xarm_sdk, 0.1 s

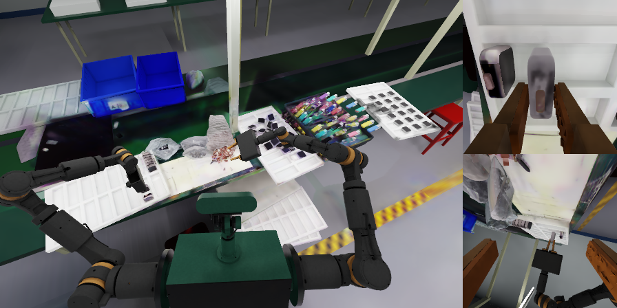R 571 -29 153, 0 83 -56, -95 -18 -27, 59. L 434 422 86, 2 1 -100, 89 46 2, 15. Camera -97 -4 1001, 62 -2 -79, -4 -100 0
right.set_servo_cartesian([571.4, -29.5, 153.0, -154.4, 51.7, -58.5])
right.set_gripper_position(700)
left.set_servo_cartesian([433.8, 421.7, 85.8, 179.0, 0.0, 117.2])
left.set_gripper_position(181)

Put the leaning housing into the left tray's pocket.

right.set_servo_cartesian([572.8, -40.0, 153.7, -159.7, 50.6, -68.0])
right.set_gripper_position(685)
left.set_servo_cartesian([433.9, 422.3, 75.4, 178.9, -0.2, 117.1])
left.set_gripper_position(0)
